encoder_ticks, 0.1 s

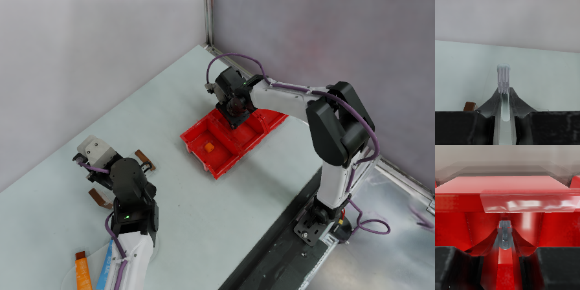R joints -6 113 77 -35 -1 -2, 402 -343 26, 33 -2 -94, -6 -100 0, 14. L joints -39 119 87 20 -47 -8, 520 52 197, 98 17 -14, 17 -99 -2, 8. Camera 153 -18 764, 29 -28 -91, -72 -70 -1
1981,3328,2925,1647,2039,2029,14,1609,3404,3035,2271,1511,1957,8

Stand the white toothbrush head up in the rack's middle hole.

1981,3328,2924,1648,2039,2027,32,1608,3404,3026,2281,1514,1957,0
